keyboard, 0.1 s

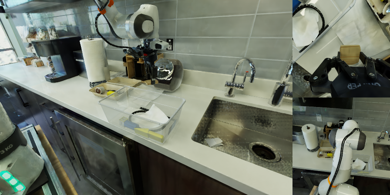R 10 285 726, -1 100 1, -27 -1 96, 63. Camera 407, -3 47 88, 100 6 0

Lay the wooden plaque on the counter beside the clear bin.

> d12 f3 s7 q3 x40
